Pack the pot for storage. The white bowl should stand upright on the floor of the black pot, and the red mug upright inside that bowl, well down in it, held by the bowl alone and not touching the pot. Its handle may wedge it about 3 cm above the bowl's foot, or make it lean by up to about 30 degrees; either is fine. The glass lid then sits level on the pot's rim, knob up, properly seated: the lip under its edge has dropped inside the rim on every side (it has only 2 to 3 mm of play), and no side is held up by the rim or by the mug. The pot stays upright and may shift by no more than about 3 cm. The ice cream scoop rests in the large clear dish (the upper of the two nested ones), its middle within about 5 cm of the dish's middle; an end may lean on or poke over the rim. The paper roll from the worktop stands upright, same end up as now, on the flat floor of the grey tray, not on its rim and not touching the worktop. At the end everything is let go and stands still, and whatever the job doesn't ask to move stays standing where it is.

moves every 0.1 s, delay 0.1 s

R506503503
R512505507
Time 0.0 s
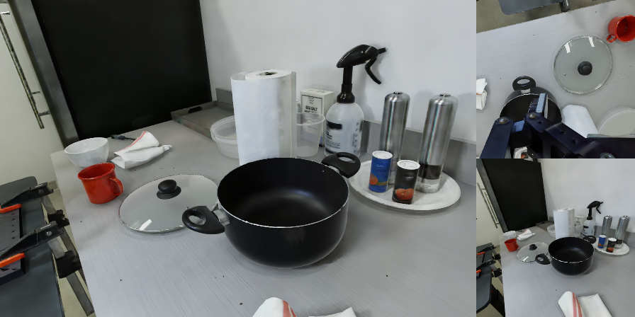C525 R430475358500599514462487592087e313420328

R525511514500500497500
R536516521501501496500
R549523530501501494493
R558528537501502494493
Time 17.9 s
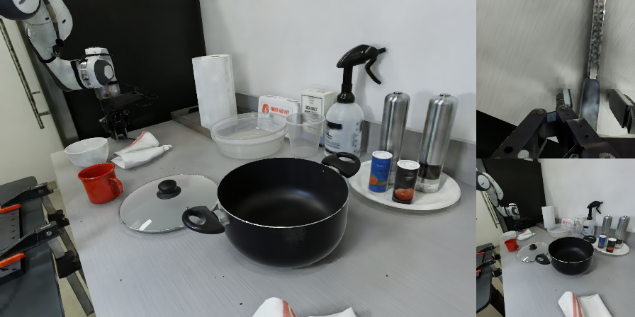C525 R366597528499600500452500412044e366470426

hold
hold
hold
hold
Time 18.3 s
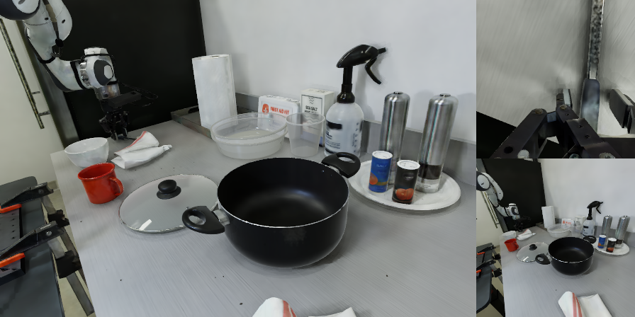C525 R366597528499600500451500413044e366470426

hold
R500500499500500500460
R500500500500500500460
R500500499500500500460
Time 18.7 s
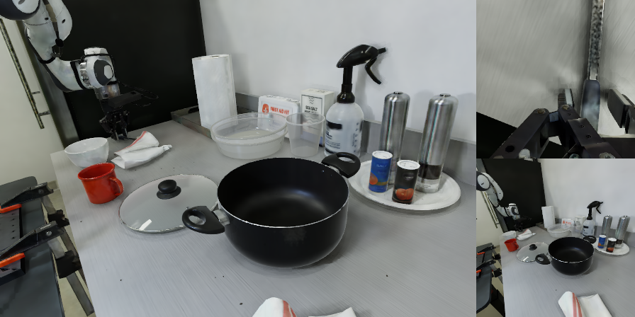C525 R366597528500600500451500413036e366470426

R500500499500500500470
R500500499500500500479
R500500499500500500485
R500494499500500500485
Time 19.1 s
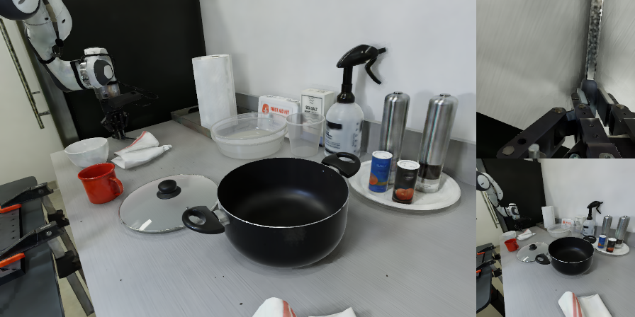C525 R366597528500600500451500413015e366470426

R500488499500500500485
R500479499
R501470499
R508457495
R514448489
R530446478
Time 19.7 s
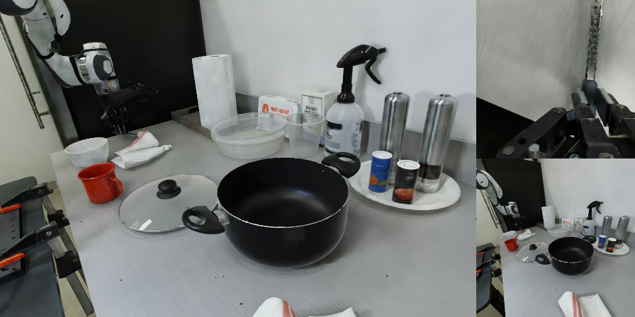C525 R368591530501600502451502413015e366467425

R543447469497499502490
R558456461497497502490
R565464456497495503490
R568473454497495504490
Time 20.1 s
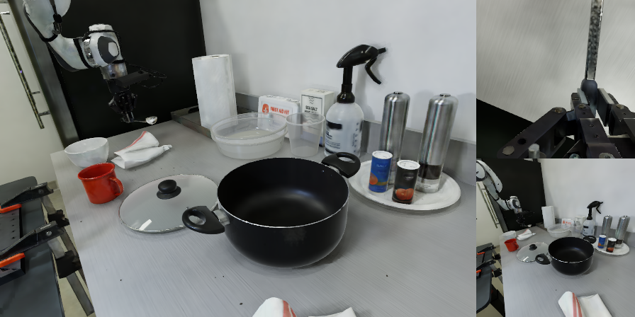C525 R383578526503600502450503413015e371459419

R567478454498494504490
R565481455498494504490
R564482457499494505490
R563482460499494505490
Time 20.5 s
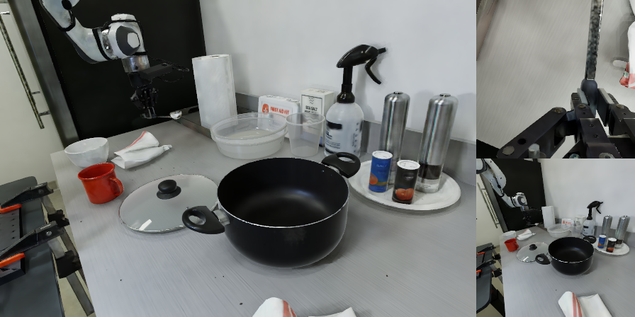C525 R409573515504600501453502412015e381454412

R563482461499494505490
R562482463499494505490
R563481465500494505490
R564481468500494505490
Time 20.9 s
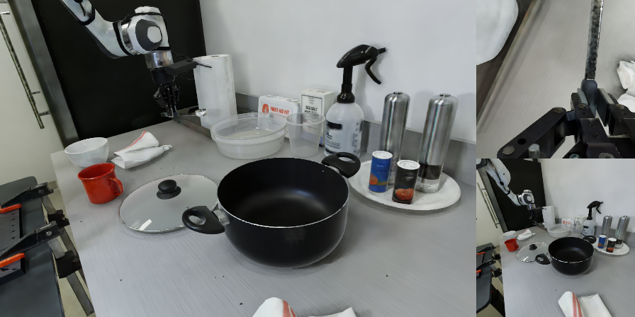C525 R433571503504600500457501410015e389452405

R566481470500494505490
R567483472500494505490
R569487474501494505490
R569494476501494505490
